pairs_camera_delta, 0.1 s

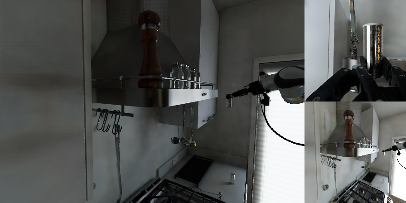R 452 -27 861, -71 31 63, -65 6 -76, 31. Camera 796, 0 -100 -8

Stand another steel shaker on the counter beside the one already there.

position x=+13 y=+40 z=+20 rotation rx=+0.5 ry=-0.7 rz=+1.1 grip=-31
